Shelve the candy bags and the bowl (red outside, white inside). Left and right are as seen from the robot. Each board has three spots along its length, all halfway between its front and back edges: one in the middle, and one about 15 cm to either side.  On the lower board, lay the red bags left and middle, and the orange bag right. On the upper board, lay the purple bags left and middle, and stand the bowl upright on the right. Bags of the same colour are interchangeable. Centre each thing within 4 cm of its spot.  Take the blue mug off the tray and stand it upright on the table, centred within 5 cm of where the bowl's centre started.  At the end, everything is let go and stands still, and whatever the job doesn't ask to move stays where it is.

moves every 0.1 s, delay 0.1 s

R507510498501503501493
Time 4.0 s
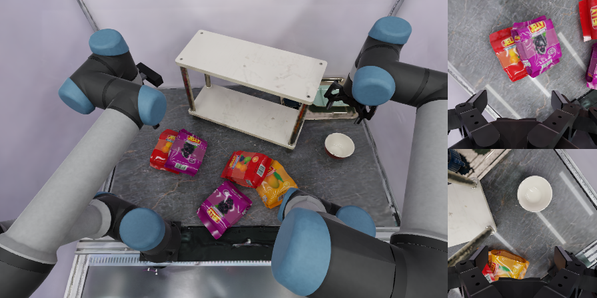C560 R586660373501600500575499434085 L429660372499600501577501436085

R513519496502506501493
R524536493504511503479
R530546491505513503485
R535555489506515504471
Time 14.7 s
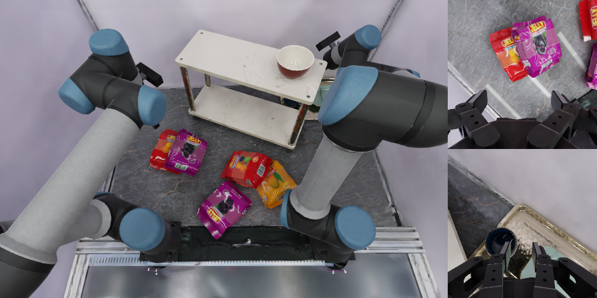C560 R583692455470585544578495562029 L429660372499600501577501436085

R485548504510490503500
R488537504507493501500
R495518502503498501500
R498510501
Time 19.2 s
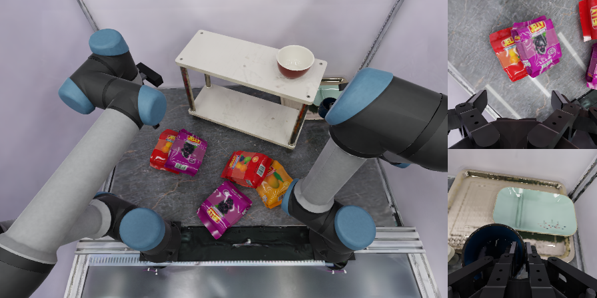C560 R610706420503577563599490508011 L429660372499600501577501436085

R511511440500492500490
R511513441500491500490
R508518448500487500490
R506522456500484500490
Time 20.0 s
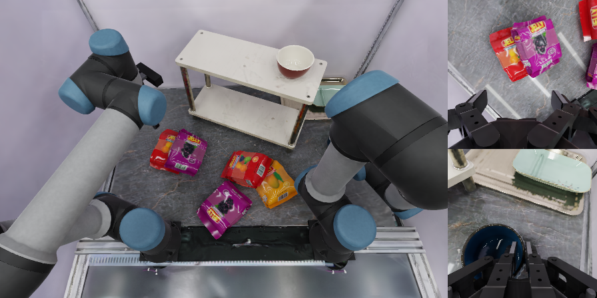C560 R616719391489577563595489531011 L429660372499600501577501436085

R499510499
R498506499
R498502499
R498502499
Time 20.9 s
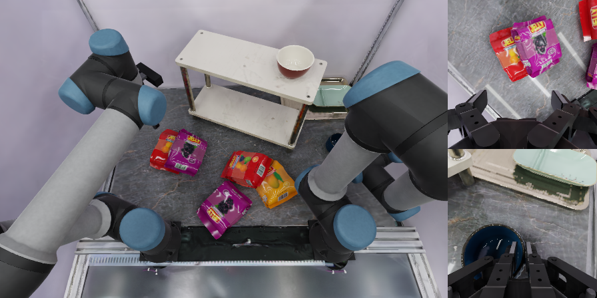C560 R616722391489577563595489530011 L429660372499600501577501436085

R500501500500500500516
R500501500500500500516
R500492497500500500518
R501483493500500500510
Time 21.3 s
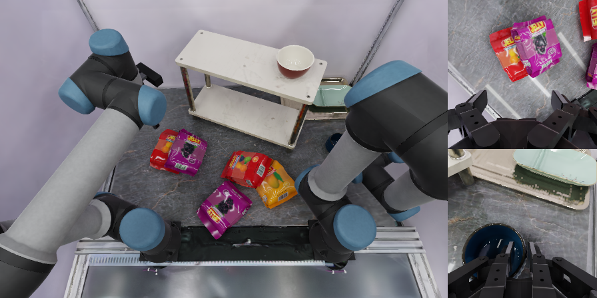C560 R616722391489577562595489530023 L429660372499600501577501436085

R502473490
R503469489
R503471490
R504475492
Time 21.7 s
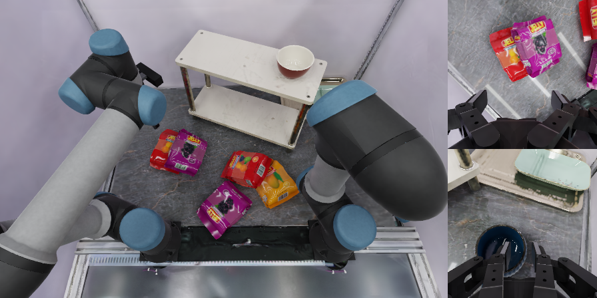C560 R616714387488577562595490530029 L429660372499600501577501436085

R503487496
R502493499
hold
hold
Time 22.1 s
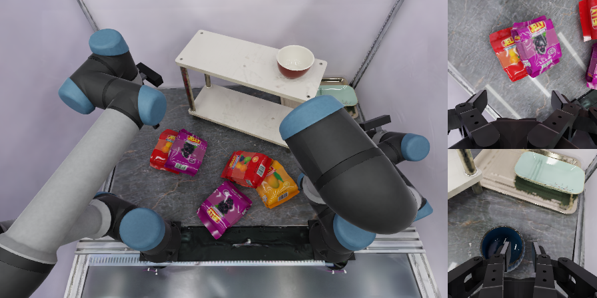C560 R616709385489577562595490530029 L429660372499600501577501436085

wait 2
R489499496496500498500 L503504504502509500493
R477498492493501496500 L506508507503517499493
R457498485489502493509 L511515512505531498480
R445498481487502492509 L514519515507537498486
R434498477487502491515 L516522517508543498474
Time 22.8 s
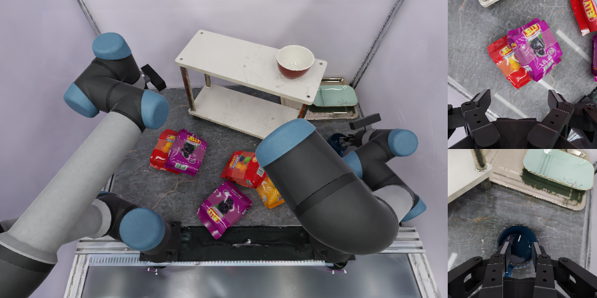C560 R607709382494583555594487530033 L432663375501600505559503419070

R431497475489501490507 L516523517508543497486
R430496474493500490512 L517523517508544497474
R430495473495499490507 L517523517509544496485
R430493475499498492513 L517523516509544496474
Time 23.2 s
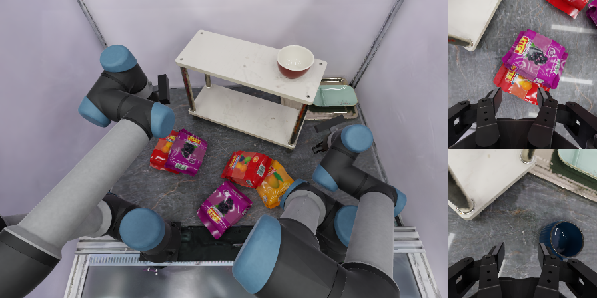C560 R582707373506589544593479531047 L438671382510599513508512401043

R430492476502497493507 L516524516509543496486
R430490479505494494513 L516525515509543495472
R430488480507493495506 L516524515509543494484
R429487483508491497513 L516525514508543493479
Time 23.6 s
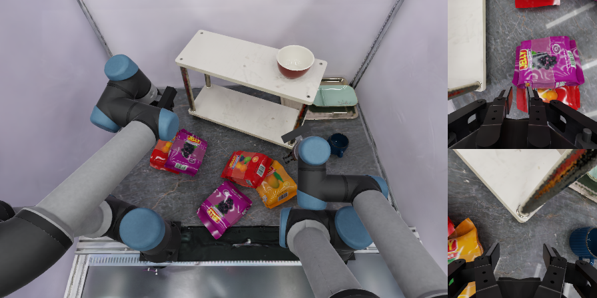C560 R557704364511587547589470535060 L444680387524596515457524413014

R428486484508490498507 L516525514508543493492
R427487487507489498514 L516527513508543493493
R427487489506489497508 L515527512508543492500
R426490492506489497514 L515528511508542491500
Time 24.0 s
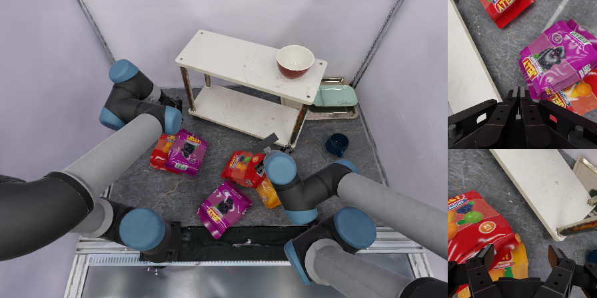C560 R531699358507582557583463543074 L450689392539592508421537450001

R426492493506488497507 L513528511508542490500
R425495494507488496507 L512529510508541489499
R425496495507488496500 L509529508508541489499
R425499496507489495500 L506525505506532491499
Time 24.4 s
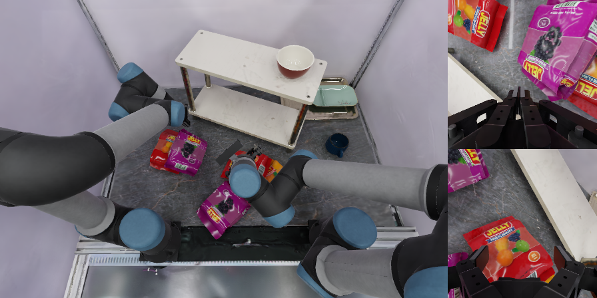C560 R504696355502577564574456551084 L455699395550586493414550500001

R425501497507489495500 L503520503505525493499
R425504498508488494500 L501510502502512497499
R425507500508487494500 L500504502501506499499
R431514504509487493500
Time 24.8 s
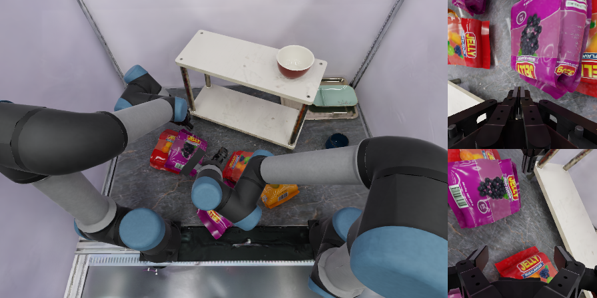C560 R477697354497571570563447557085 L456706396553583482421556526001

R437519507508488493500
R456521510507491493500
R471520511505493494500
R489513507503496496500
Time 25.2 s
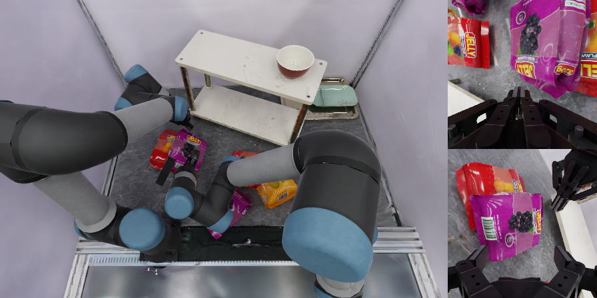C560 R456703356492565576550437559085 L456706396553583482421556526001

R495506503
hold
hold
L499508499
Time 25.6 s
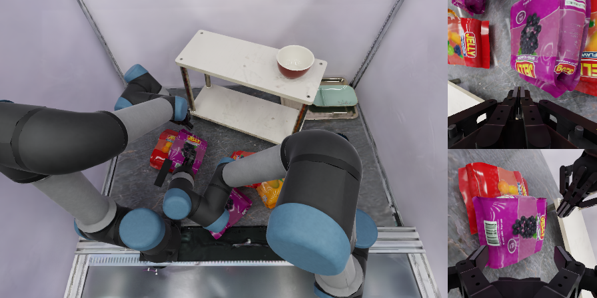C560 R454705358491563577547434559085 L456706397553583482421556526001

L498516498
L498519498
L499516499
L499513500
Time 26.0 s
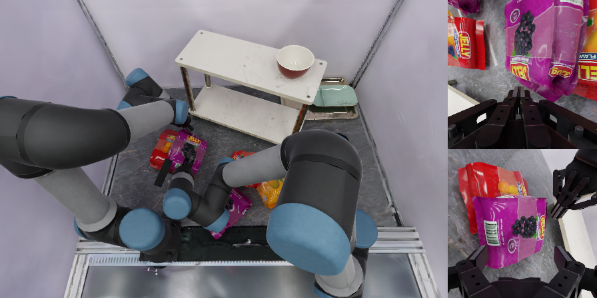C560 R454705358491563577547434559085 L455710396553583482421556526001

L500512500
L500511502
L501511503
L501511503
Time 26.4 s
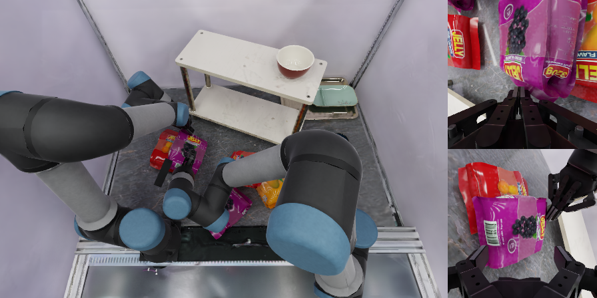C560 R454705358491563577547434559085 L456714397553583482421556526001

L501510504
L502509504
L502510504
L501507502
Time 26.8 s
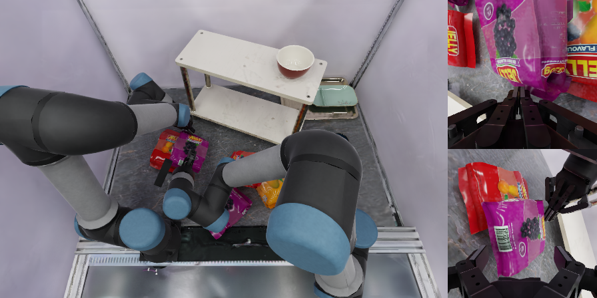C560 R454705358491563577547434559085 L456717399553583482421556526001

L501504501
L500500499
hold
L500503501
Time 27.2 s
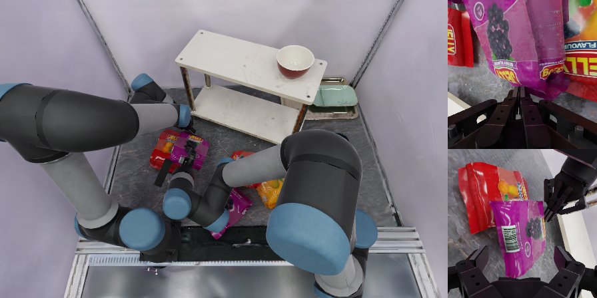C560 R454705358491563577547434559085 L456719399553583482421556526001

L501505502
L501505502
L500502500
hold
